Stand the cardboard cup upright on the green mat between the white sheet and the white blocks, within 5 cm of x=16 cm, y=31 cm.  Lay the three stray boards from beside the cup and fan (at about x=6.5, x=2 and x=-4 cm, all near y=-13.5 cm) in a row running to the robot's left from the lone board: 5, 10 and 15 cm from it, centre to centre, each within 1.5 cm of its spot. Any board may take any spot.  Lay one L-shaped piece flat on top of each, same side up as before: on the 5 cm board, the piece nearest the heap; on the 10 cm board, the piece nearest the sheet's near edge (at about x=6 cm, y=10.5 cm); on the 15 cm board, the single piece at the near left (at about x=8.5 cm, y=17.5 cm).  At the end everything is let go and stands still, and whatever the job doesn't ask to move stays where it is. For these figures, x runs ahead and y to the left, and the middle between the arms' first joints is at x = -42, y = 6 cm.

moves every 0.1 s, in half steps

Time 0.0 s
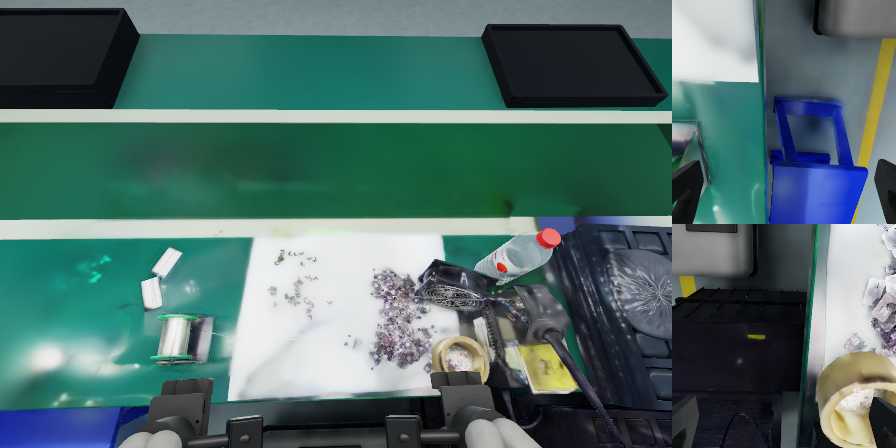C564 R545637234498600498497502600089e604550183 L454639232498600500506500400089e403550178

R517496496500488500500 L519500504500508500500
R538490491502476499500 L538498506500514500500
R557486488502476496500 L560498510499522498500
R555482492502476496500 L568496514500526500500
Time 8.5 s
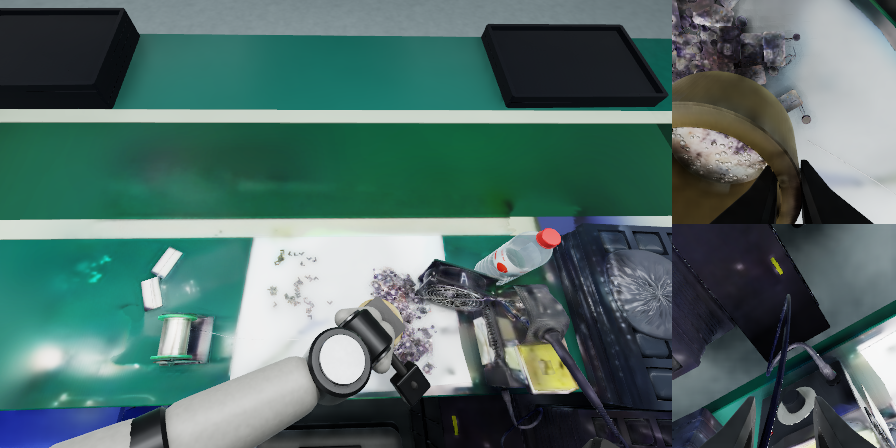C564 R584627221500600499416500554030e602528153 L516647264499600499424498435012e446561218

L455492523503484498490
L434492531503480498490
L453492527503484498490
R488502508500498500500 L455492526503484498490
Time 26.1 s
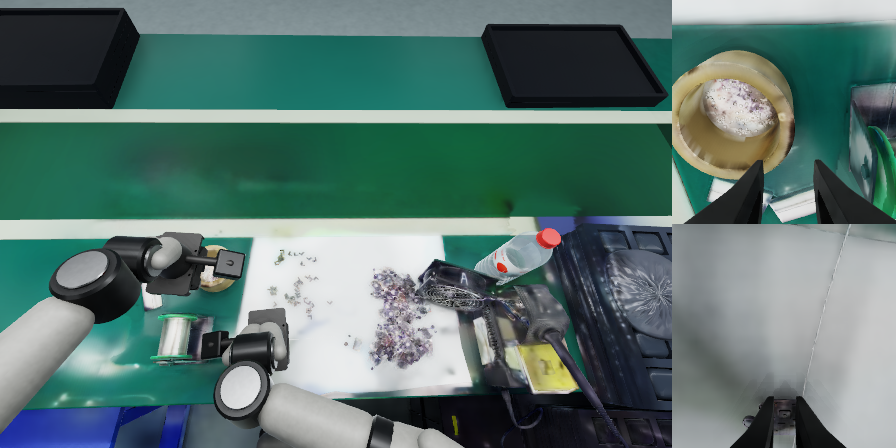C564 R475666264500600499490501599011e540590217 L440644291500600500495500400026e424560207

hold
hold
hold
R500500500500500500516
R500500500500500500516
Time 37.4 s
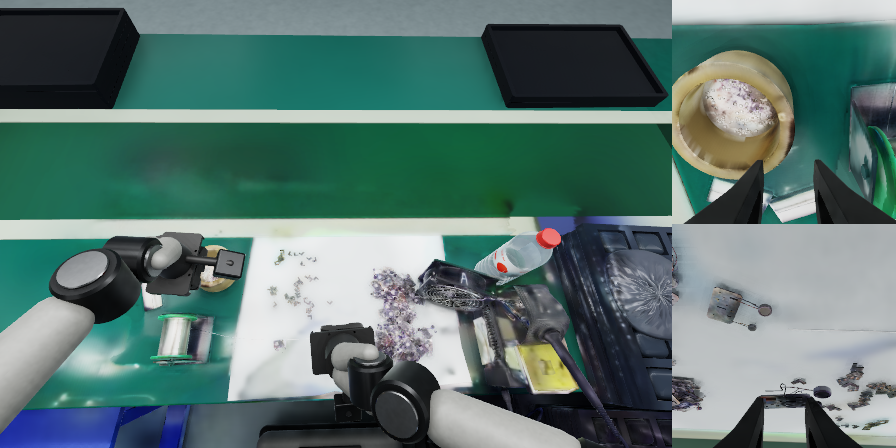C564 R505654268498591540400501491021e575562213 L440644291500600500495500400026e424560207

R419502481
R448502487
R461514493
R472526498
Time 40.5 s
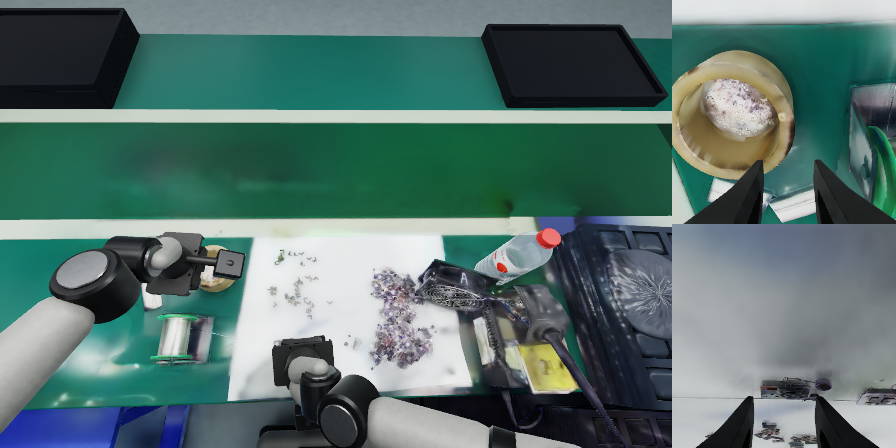C564 R490664264496592540400500491031e566572217 L440644291500600500495500400026e424560207

R501456502
R529438504496492498500
R565436514491488494500
R585458522488488493495
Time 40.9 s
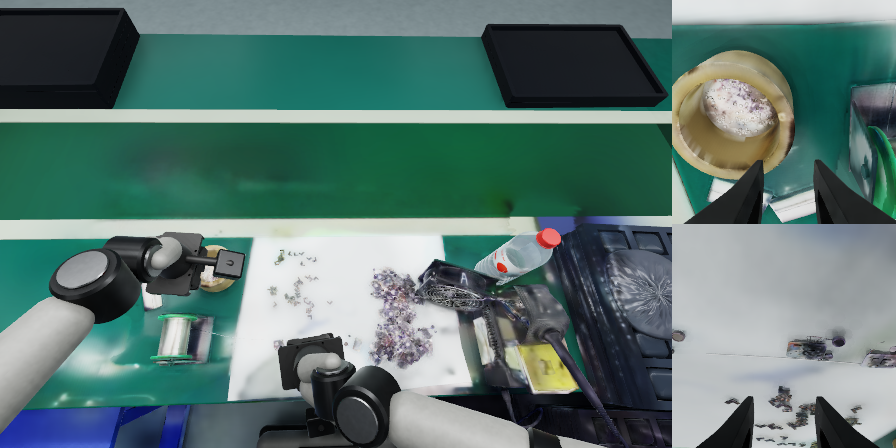C564 R496655264495594535401501483031e570565216 L440644291500600500495500400026e424560207

R584480520488486493495
R581496512488484493500
R556496510492492496500
R555490516494492495500
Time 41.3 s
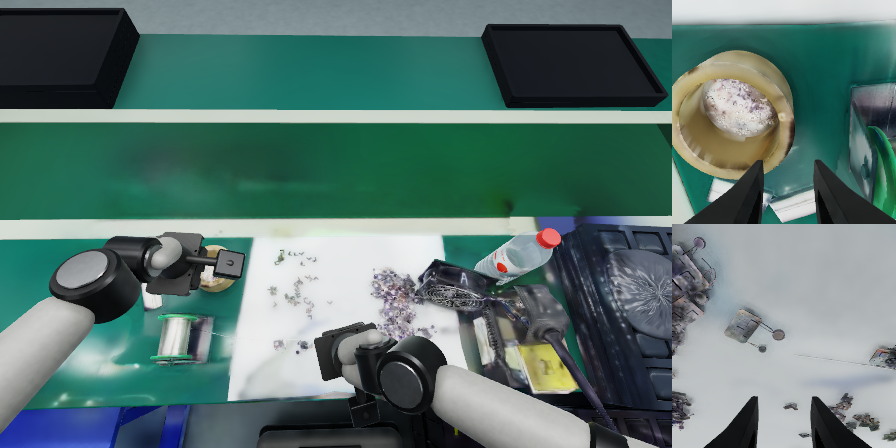C564 R509655265495596526404502474027e574559214 L440644291500600500495500400026e424560207

R562490513489486495500
R579490516488486493500
R559492515495494496500
R552492513493492497500
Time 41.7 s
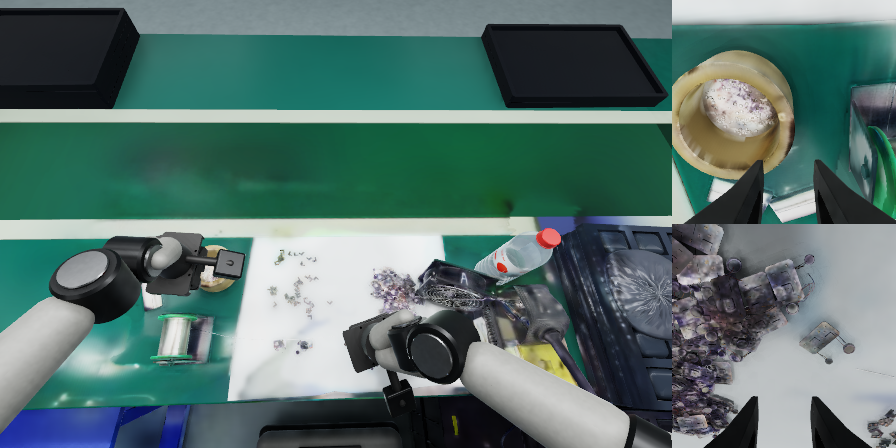C564 R521654267496598519406502465027e576556213 L440644291500600500495500400026e424560207

R562494509488484496500
R577492517488484493500
R550490512495492496500
R547490509493492497500
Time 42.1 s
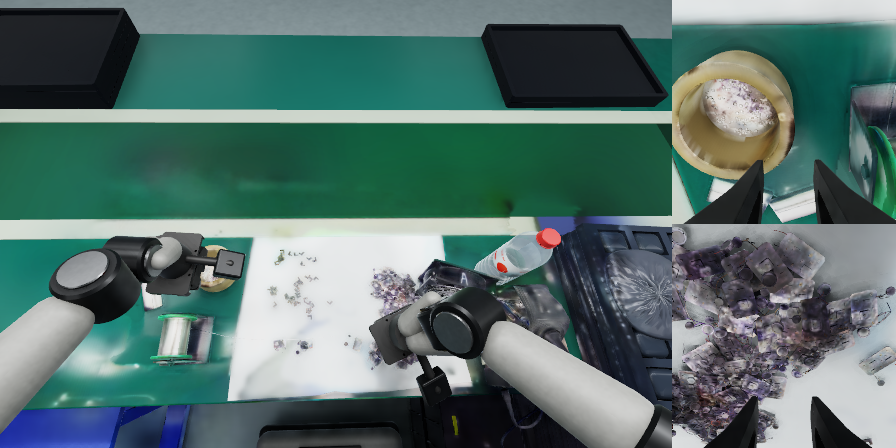C564 R532654268497599511410502456027e576556213 L440644291500600500495500400026e424560207

R562492509488486496500
R576492516488486493500
R546496507492490496500
R531506503493492497500
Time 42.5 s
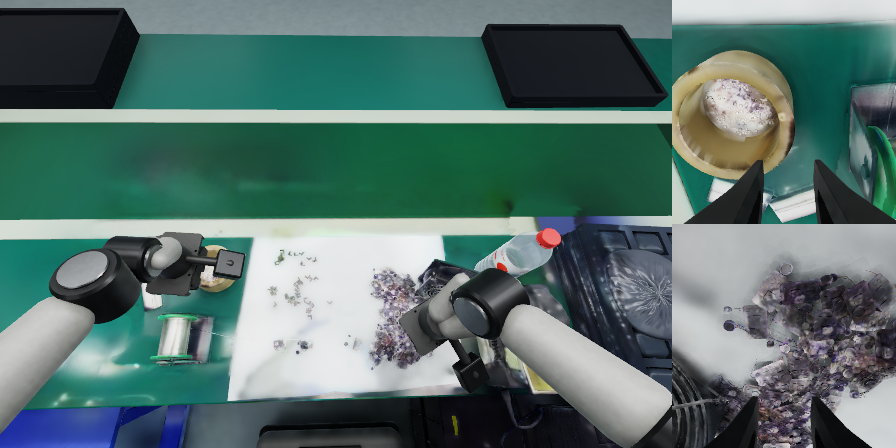C564 R544653271500600505414502449027e576555213 L440644291500600500495500400026e424560207

R530514501492490498500
R536514502492492498500
R530510501493494497500
R514506500
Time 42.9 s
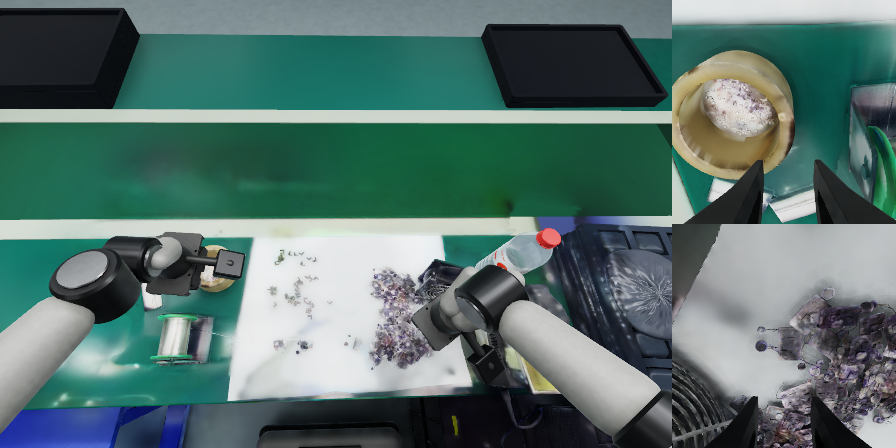C564 R550655272500600501417500444027e574558214 L440644291500600500495500400026e424560207

R503510498
R501516497
R502518499
R498514501
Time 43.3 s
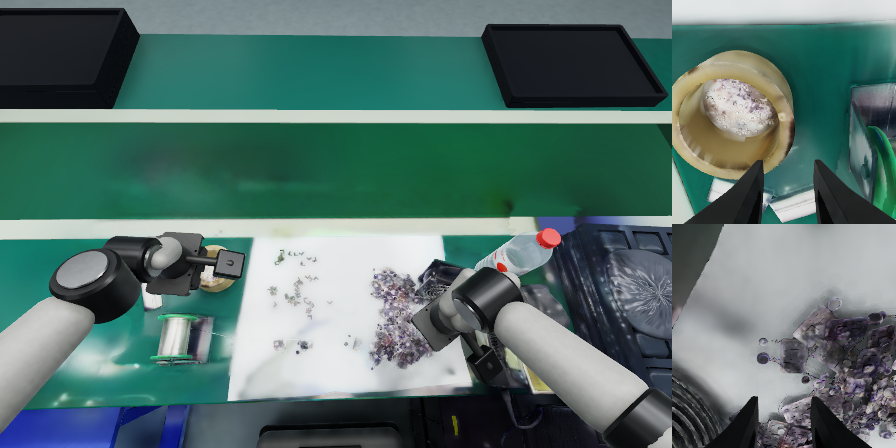C564 R551658272501600500418500443027e573560215 L440644291500600500495500400026e424560207

R497510499
R497508499
R500510500e506518498
R501510502e506518498
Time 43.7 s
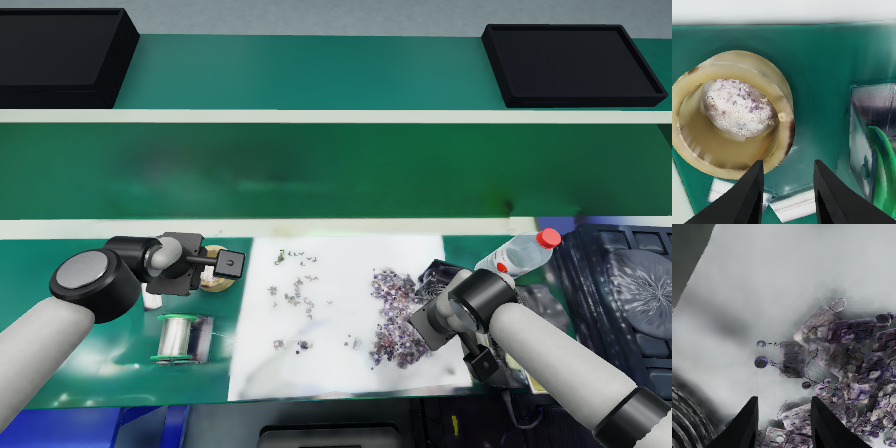C564 R550660272500600500418501443027e573562215 L440644291500600500495500400026e424560207

R499506496
R506502498
R506498498
R506498498
R506498498
R506498498
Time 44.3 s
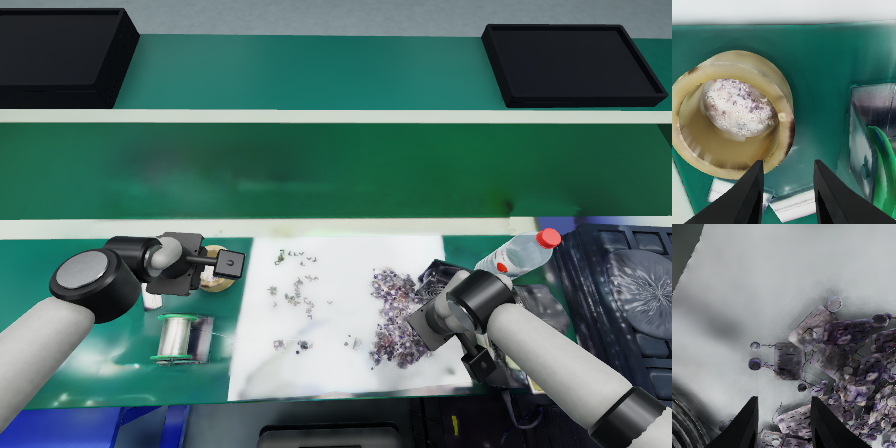C564 R550661272500600500418500443027e573563215 L440644291500600500495500400026e424560207

R504498499
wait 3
R502510496
R503522493
R504524492
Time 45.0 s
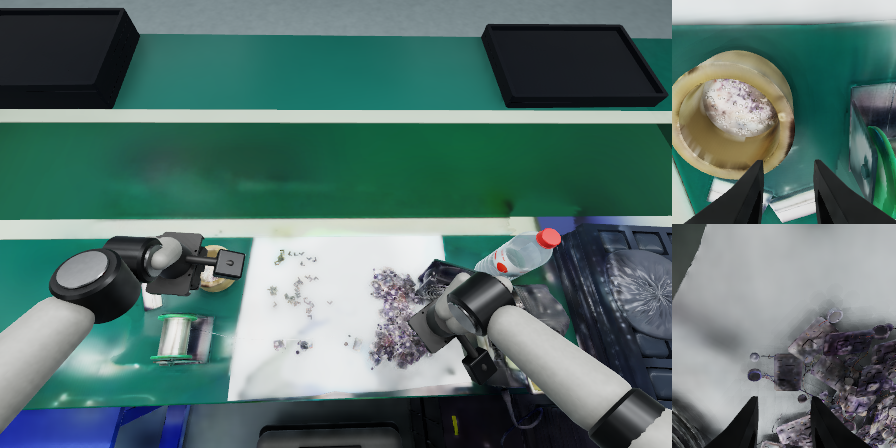C564 R550662271500600499418500443027e574563215 L440644291500600500495500400026e424560207

R505522494
R504516499
R506512501
R503510501
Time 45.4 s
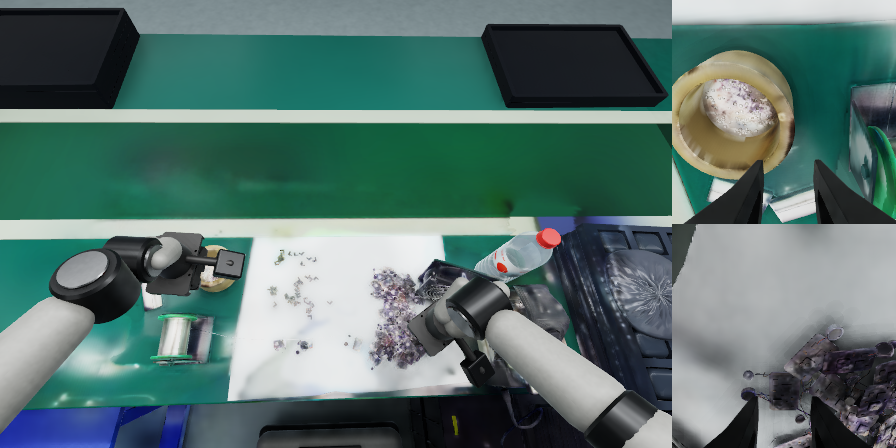C564 R551665270500600499418499443027e574565215 L440644291500600500495500400026e424560207

R501508502
R501508502
R503508501
R503508501500500500495
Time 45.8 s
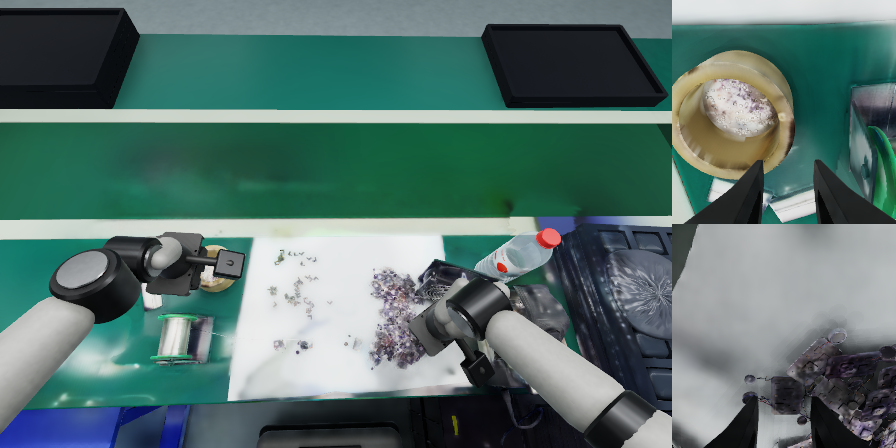C564 R551666270500600499418499443026e574565215 L440644291500600500495500400026e424560207

R501506502500500500495
R501506502500500500492
R496504501500500500492
R493504500501500502492
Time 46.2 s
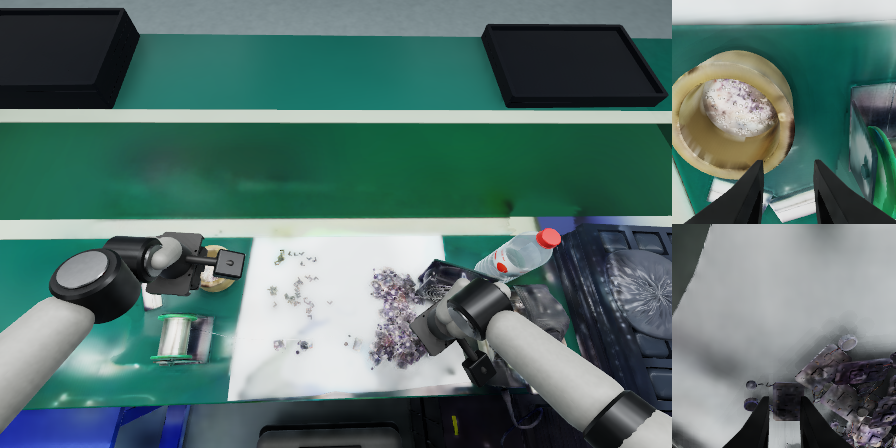C564 R552666270501600499417500444014e574566215 L440644291500600500495500400026e424560207

R496502501501500502493
R500502500500500500495
hold
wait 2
R498496501500500500495
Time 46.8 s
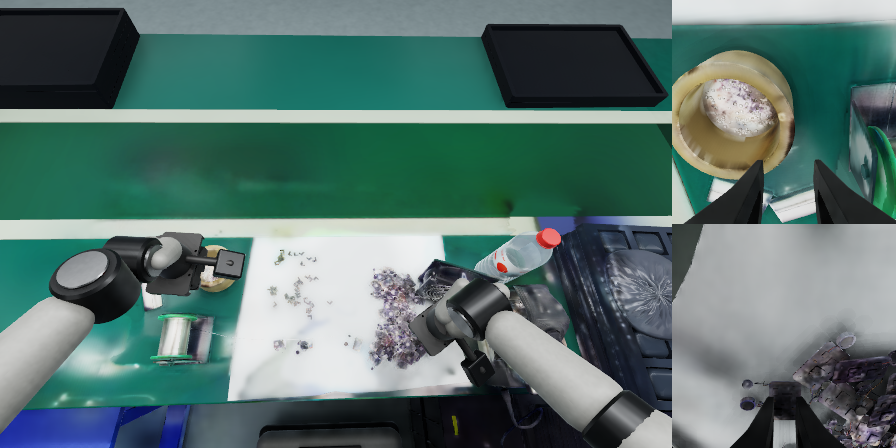C564 R551666270500600500417500444011e574566215 L440644291500600500495500400026e424560207

R498492501500500500506
R499486506
R500480507
R501466509
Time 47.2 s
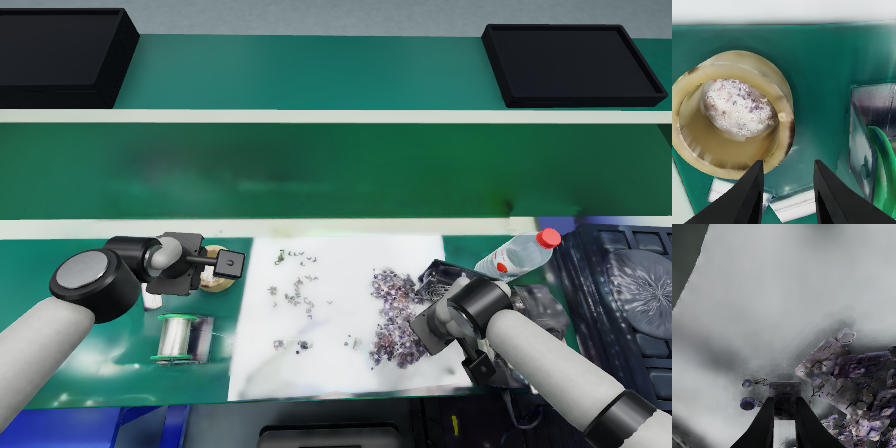C564 R551665271501600500417500444011e574565215 L440644291500600500495500400026e424560207

R500456507
R498468504
R507486503
R507496500
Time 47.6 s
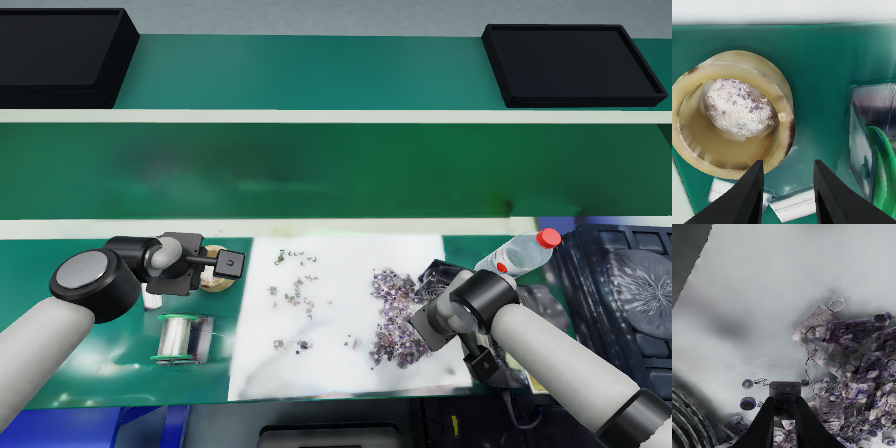C564 R550660272500600500418500443011e574562215 L440644291500600500495500400026e424560207

R506496498
R504496499
R506496498
R504498499
hold
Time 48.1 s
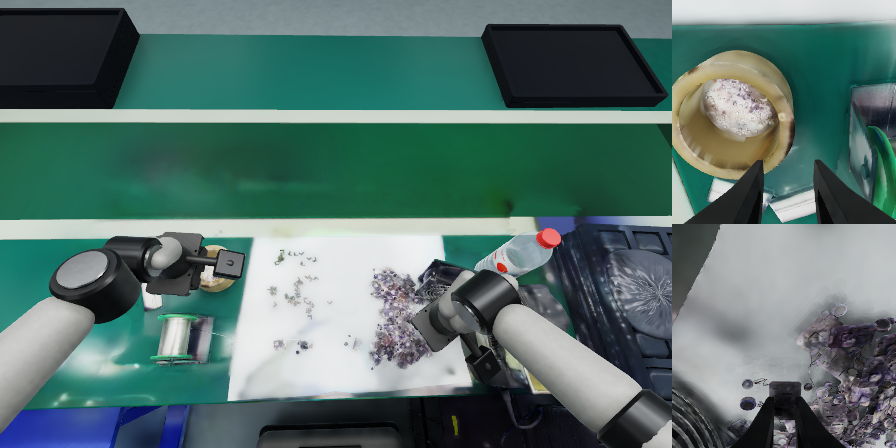C564 R551660272500600500417500444011e575562215 L440644291500600500495500400026e424560207

hold
hold
R482490498
R465480495
R443474498
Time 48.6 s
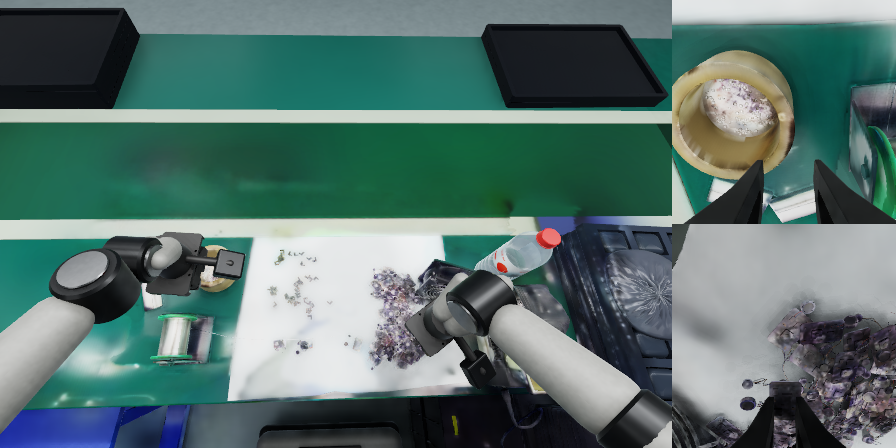C564 R547659269500600498417499444011e574561215 L440644291500600500495500400026e424560207

R434474499
R438478501
R432486500
R430492500
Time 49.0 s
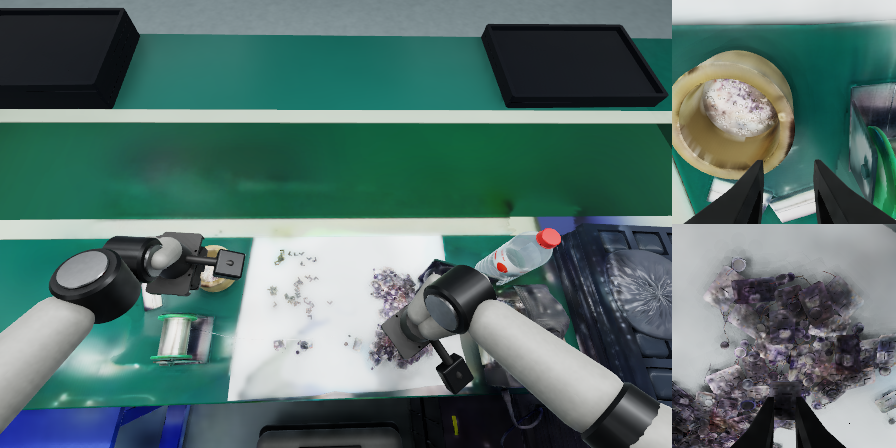C564 R536656268501600498417500444011e571560216 L440644291500600500495500400026e424560207

R423494497
R421494498
R424494499
R430496500
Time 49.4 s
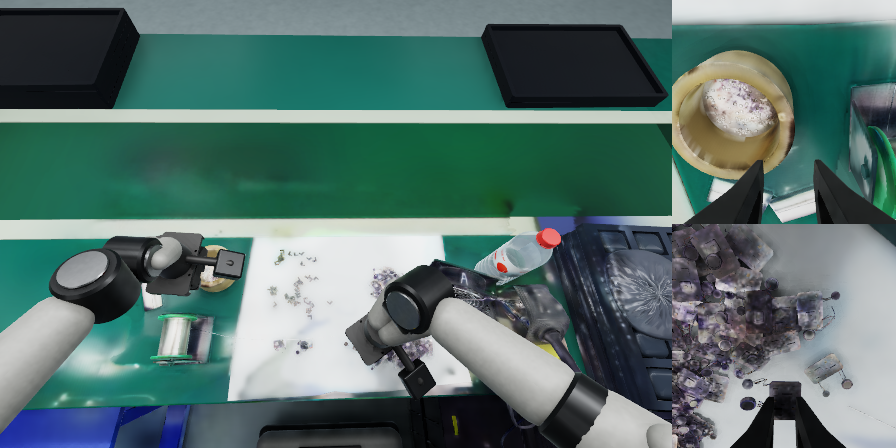C564 R521655266500600498418499443011e565561219 L440644291500600500495500400026e424560207

R428498498
R426498498
R426498498
R441512499
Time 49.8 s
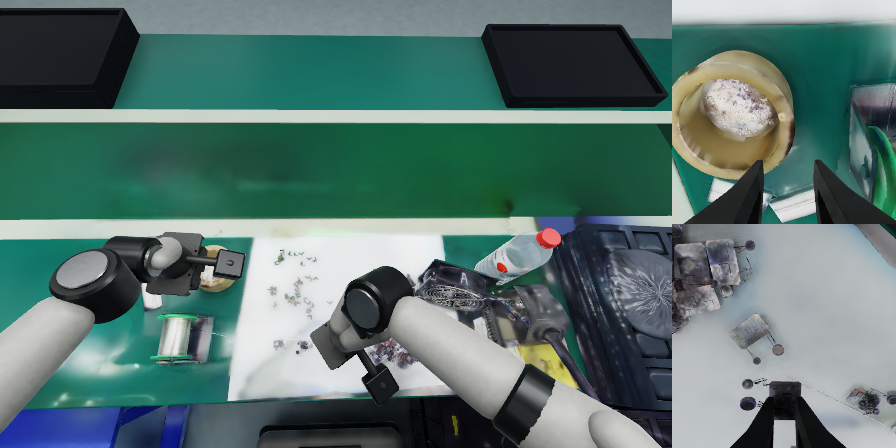C564 R507655265499600499418499443011e557563221 L440644291500600500495500400026e424560207

R462526502
R477534501
R480530499
R481518501
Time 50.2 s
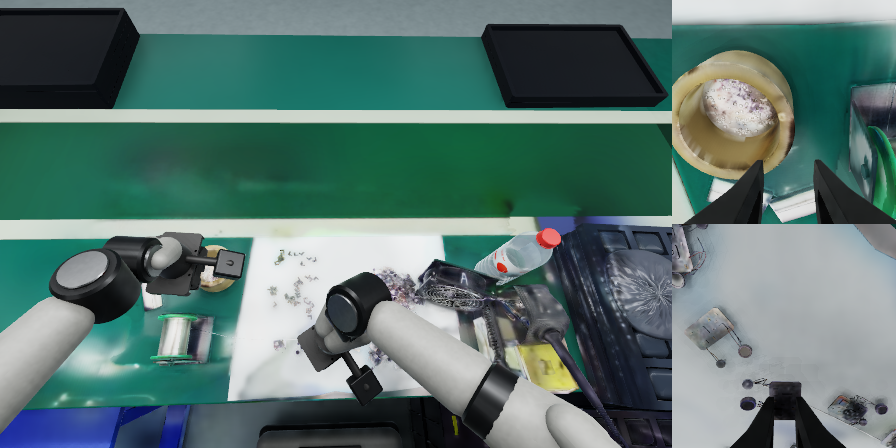C564 R503660264500600498418499443011e553566222 L440644291500600500495500400026e424560207

R488516503
R496518505
R498516504
R495514503
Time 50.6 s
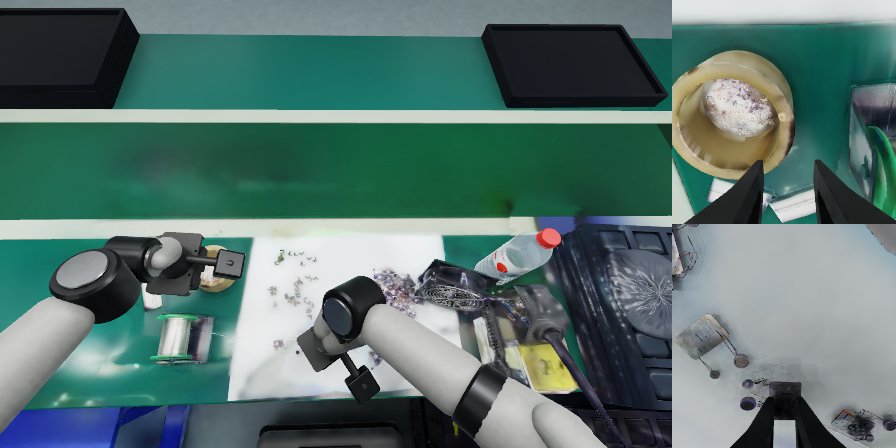C564 R503663264501600499418501443011e552568222 L440644291500600500495500400026e424560207

R492512503
R492510503
R492510503
R492506506
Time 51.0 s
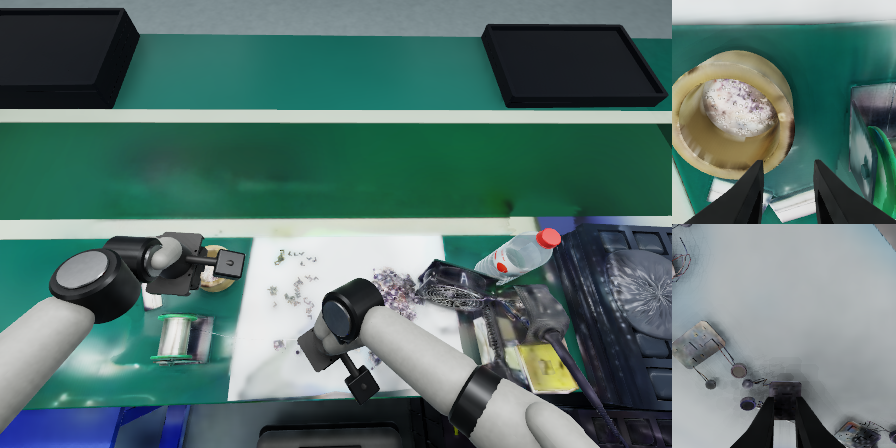C564 R503665264501600499418501443011e551569222 L440644291500600500495500400026e424560207

R491504504
R492500503
R492500503
R493500505
R492500503
R495500503
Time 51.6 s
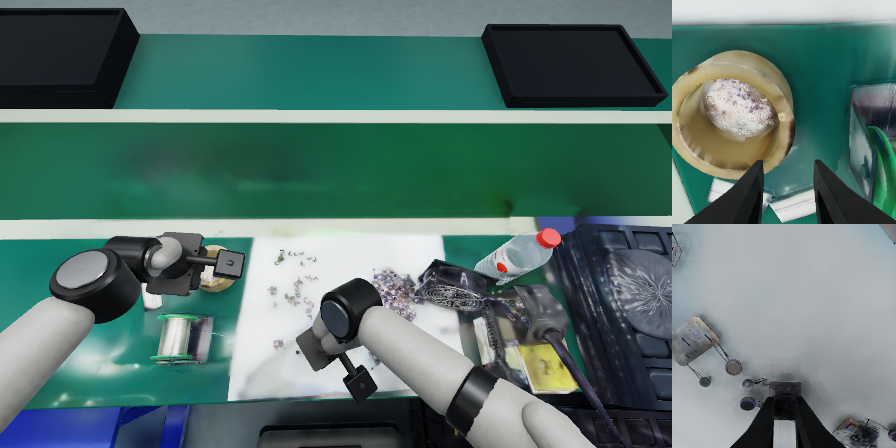C564 R502665264501600499418500443011e551570222 L440644291500600500495500400026e424560207

hold
hold
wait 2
R500500500500500500514
R500500500500500500512
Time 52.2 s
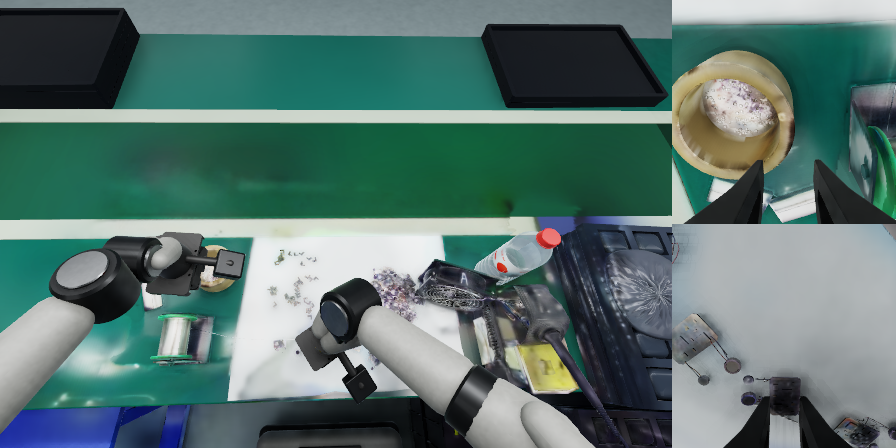C564 R502665265501600500418500443018e550570222 L440644291500600500495500400026e424560207

R500500500500500500507
hold
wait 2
R500478500
R500456500
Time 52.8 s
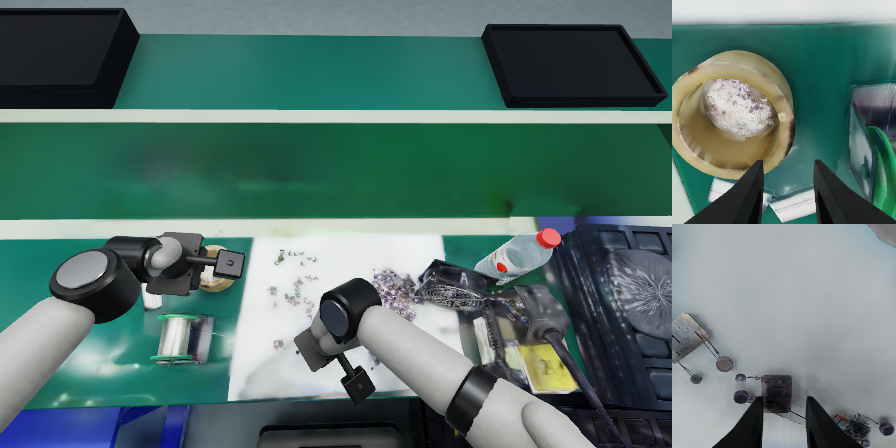C564 R500664264499600499417498444022e551568222 L440644291500600500495500400026e424560207

R519436499
R544432501
R555444499501500494500
R569464494 L512504497500510500500
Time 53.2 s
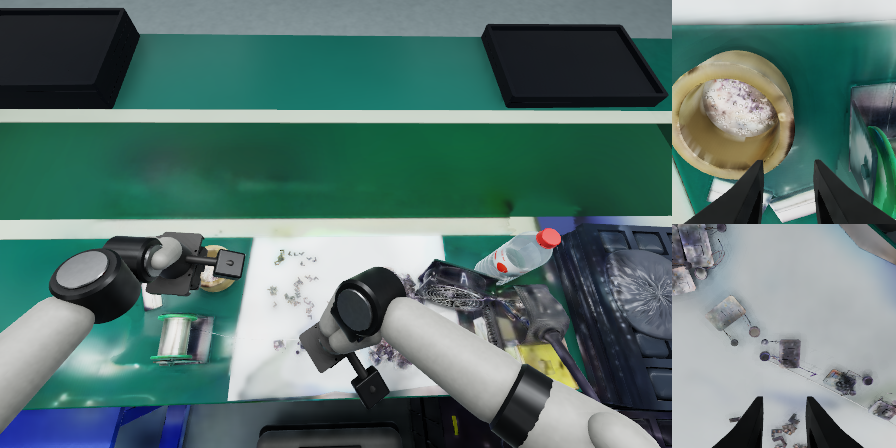C564 R505651264498600500418498443022e558560221 L440644291500600500494500400026e424560207

R576476487 L525508495500518500500
R584480484 L536510492500522500500
R558486492 L521508495500514500500
R553486493 L529508497500516500500
